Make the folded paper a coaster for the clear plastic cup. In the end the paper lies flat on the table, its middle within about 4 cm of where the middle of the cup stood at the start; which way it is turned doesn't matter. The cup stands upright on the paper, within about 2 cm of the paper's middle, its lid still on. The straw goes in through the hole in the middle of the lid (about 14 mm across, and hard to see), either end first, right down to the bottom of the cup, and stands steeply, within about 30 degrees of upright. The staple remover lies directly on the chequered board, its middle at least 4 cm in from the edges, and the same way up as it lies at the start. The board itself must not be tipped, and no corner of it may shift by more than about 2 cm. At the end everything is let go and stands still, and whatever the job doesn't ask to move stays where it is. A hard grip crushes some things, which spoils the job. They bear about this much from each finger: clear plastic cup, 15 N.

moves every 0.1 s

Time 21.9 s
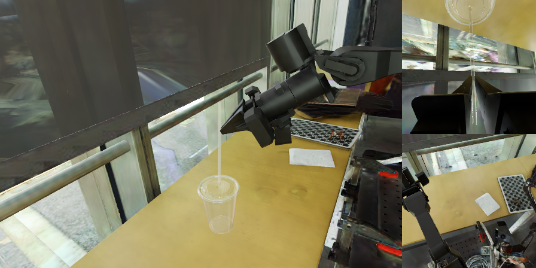C524 R506552367414549515484501401003

R498509501
R498513501
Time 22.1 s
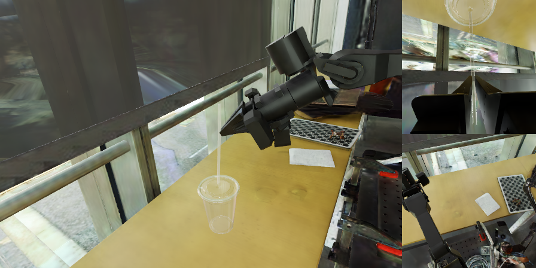C524 R506554367414549515484501401003

R498516500
R496527500
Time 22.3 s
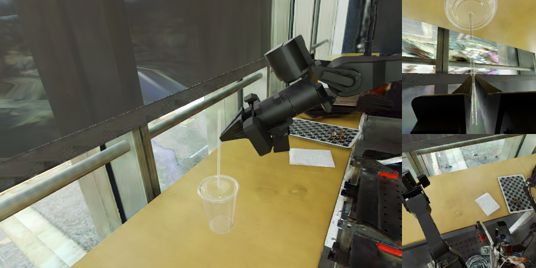C524 R505558367414549515484501401003

R495537501
R494546501
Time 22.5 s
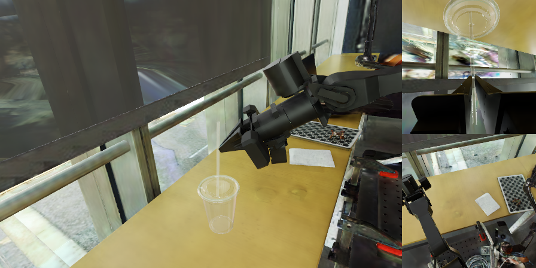C524 R505566367414549515484501401003

R494550501
R495541500
